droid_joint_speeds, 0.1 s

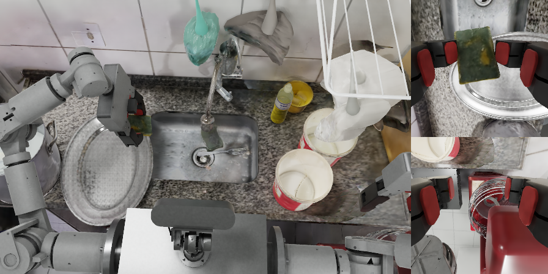R joints -71 -47 140 -92 -12 -133 -128, 174 -506 348, -2 -2 -100, 1 -100 2, 106. L joints -25 72 -4 -75 -110 97 29, 466 235 151, 10 -14 -99, -99 3 -10, 49. Camera -129 -34 1334, 43 2 -90, 6 -100 0

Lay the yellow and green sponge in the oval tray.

[0.00, 0.00, 0.00, 0.00, 0.00, 0.00, 0.00, 0.00, 0.11, -0.79, 0.28, -0.58, -0.04, -0.36, 0.03, 0.64]
